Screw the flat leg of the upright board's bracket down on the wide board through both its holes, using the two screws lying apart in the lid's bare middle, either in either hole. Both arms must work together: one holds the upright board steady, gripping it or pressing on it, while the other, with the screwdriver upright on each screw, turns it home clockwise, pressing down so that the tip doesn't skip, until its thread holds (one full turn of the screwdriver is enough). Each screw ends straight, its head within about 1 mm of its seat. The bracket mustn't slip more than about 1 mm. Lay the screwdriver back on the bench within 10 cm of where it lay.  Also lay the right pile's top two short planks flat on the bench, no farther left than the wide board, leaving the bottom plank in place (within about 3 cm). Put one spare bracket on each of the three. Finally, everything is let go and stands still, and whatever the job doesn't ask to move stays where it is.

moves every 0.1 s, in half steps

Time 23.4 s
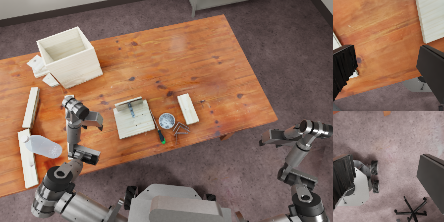C567 R633758311502600502600498491072e637741271 L408758333500600499600500491072e397741297

R506500497e506500497
R525504488498502498500e521500486
R550506475496504496500e541498472
R575506461493504495500e560492458
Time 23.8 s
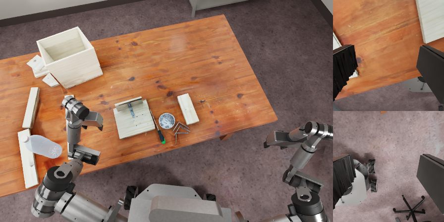C567 R641759308504600500599496490072e644739267 L408758333500600499600500491072e397741297

R595502449493504493500e577484444
R611490439493504491500e590472435
R622476432491504487500e602454428
R628458427490502485500e605436423
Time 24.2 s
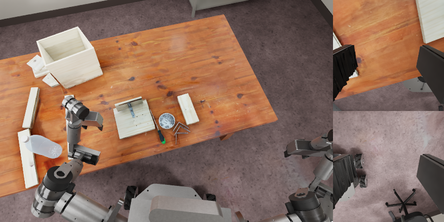C567 R665755295511599494599488490072e664731253 L408758333500600499600500491072e397741297

R625438426492496483500e605416422
R614420431492492481500e597398424
R601400442490488479500e588376437
R580386456488482479500e576360454
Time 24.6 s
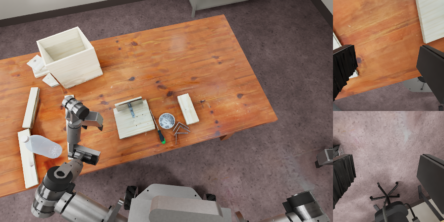C567 R686739283523597490597476497072e682712239 L408758333500600499600500491072e397741297

R554382473486476479500e558352472
R527382491484470481500e539350492
R503390506480466484500e521354514
R478406520477464488500e505362534
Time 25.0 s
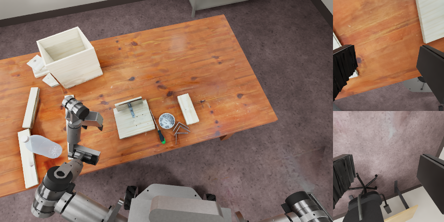C567 R691712281539591486590465526072e691677239 L408758333500600499600500491072e397741297

R455424529475462492500e491376551
R437442532474460497500e480394564
R429462533472462499500e471416573
R424480527470464503500e467436576
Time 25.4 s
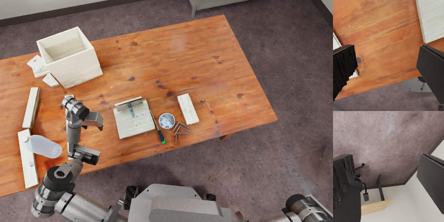C567 R677701288545587480577473558072e687655252 L408758333500600499600500491072e397741297

R429494519470468505500e467456570
R435502512475472506500e468472563
R445506509478478504500e473482553
R460508504484486504500e478490540
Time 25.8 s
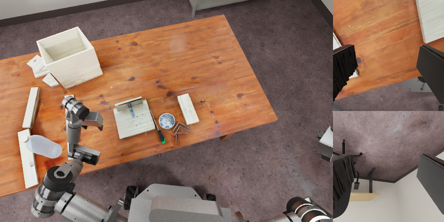C567 R663701291546585473565489575072e680649265 L408758333500600499600500491072e397741297

R478504502492492501500e488496521
R496502498e497500506
hold
hold
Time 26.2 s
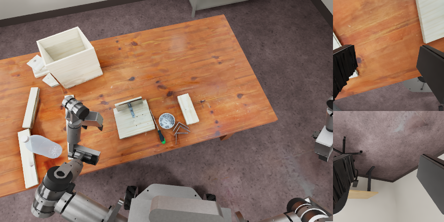C567 R661701291546584472563491577072e679648268 L408758333500600499600500491072e397741297

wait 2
R499500508e498500502
R493500529508498499500e491498515
R483500556518496496500e483496528
R472500585524494494500e472492543
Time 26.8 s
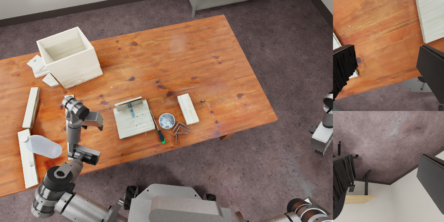C567 R659701300548586481561483578072e676648272 L408758333500600499600500491072e397741297

R456502611530492495500e461494556
R438502631534490497500e450500567
R420502646538486498500e441506576
R393504657543484504500e430516581
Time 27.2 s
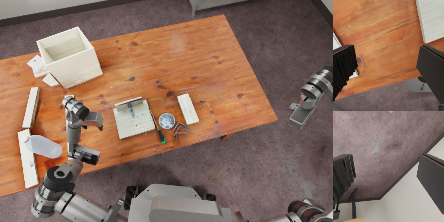C567 R643702330549586510554461574072e664649287 L408758333500600499600500491072e397741297

R371508661543484508500e420528584
R347514660542482514500e410542583
R324516652540482520500e401558580
R308522637539484526500e396572570
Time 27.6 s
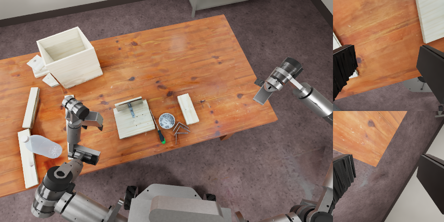C567 R614703361538584540551445566072e647656302 L408758333500600499600500491072e397741297

R301528620535486533500e391584559
R307532601530490537500e392594545
R309542581522494540500e386602531
R331550565518502540500e389606513
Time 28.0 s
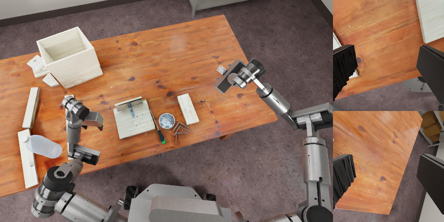C567 R567711387509577563564447556072e621679312 L408758333500600499600500491072e397741297

R350558551512506539500e393608498
R365570533506508538500e394606482
R392582523501514536500e405600469
R409592511497516532500e410592459
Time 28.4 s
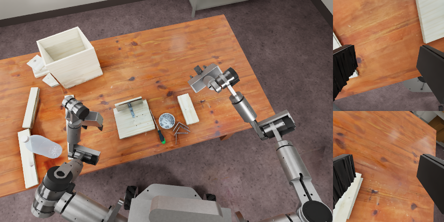C567 R540726395493574567581465547072e599700308 L408758333500600499600500491072e397741297

R432602501492518525500e417582452
R449606491490518521500e429570449
R460604482490516517500e439560448
R472598477489514513500e447550451
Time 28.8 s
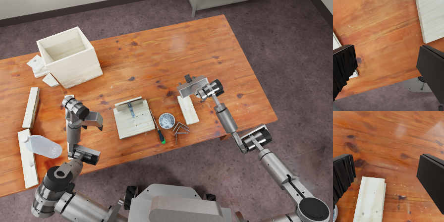C567 R530747393490577563591481537072e584714298 L408758333500600499600500491072e397741297

R477588474489512511500e456538456
R486574475491510507500e464528463
R490554481492508505500e475518474
R495532488494504503500e487508485
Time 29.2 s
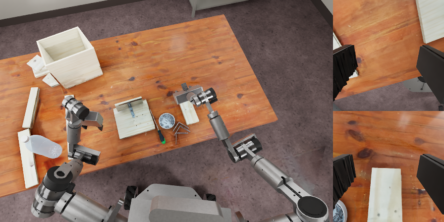C567 R527761389490580559594488532072e577720291 L408758333500600499600500491072e397741297

R499512494e495504494
hold
hold
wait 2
R501526508498504498500
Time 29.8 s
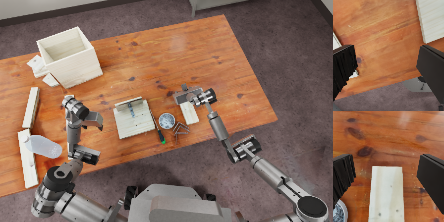C567 R527763389491581558594488531072e576719291 L408758333500600499600500491072e397741297

R499552512494506497500
R497556512490504497500
R499560512490504497500e493456527
R501542506496504496500e498468518
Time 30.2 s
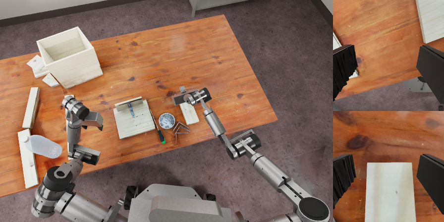C567 R526776391495585553595488529072e574714293 L408758333500600499600500491072e397741297

R502528502501502494500
R500522500
R500518498
R504514500
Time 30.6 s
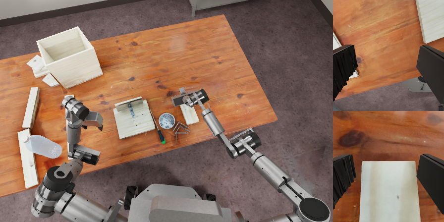C567 R527781391497584554595486528072e573712294 L408758333500600499600500491072e397741297

R506514501
R508508501498502502500e513496509
R508502501e517500510
R508502503499504508500
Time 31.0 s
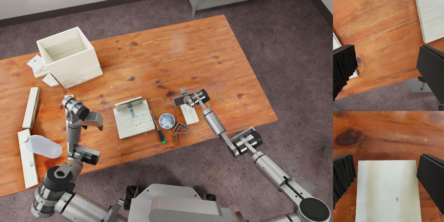C567 R528781392496584554596488527072e575713295 L408758333500600499600500491072e397741297

R508504501495506515500
R510506501496504517500
R510506501498504516500
R508508501499504508500
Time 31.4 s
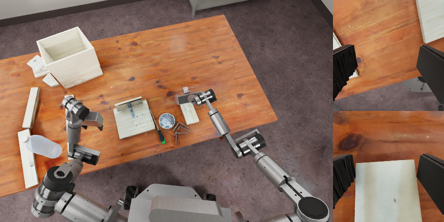C567 R529782392488585552597499523072e580717295 L408758333500600499600500491072e397741297

R506514499
R502506500
Re509496505
Re509496505
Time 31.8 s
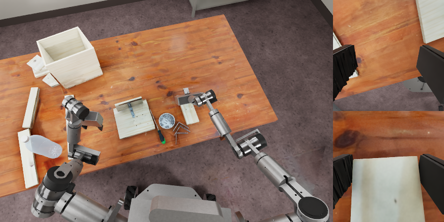C567 R530784392488585552597500523072e581718295 L408758333500600499600500491072e397741297

hold
hold
hold
R500500500498500502460
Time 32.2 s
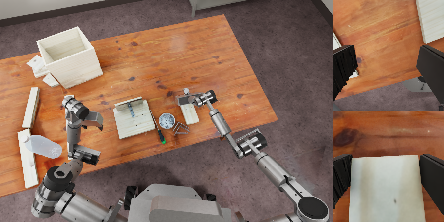C567 R530785392488585552597500523072e581718295 L408758333500600499600500491072e397741297

R500500500498500502460
R500500500500500500460
R500500500500500500460
R500500500500500500460
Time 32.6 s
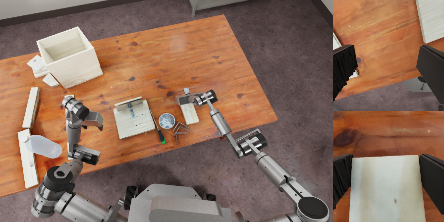C567 R530785392488585551597501523071e581718295 L408758333500600499600500491072e397741297

R506478499
R512456499
R550470499500508500490
R586488500500512500490
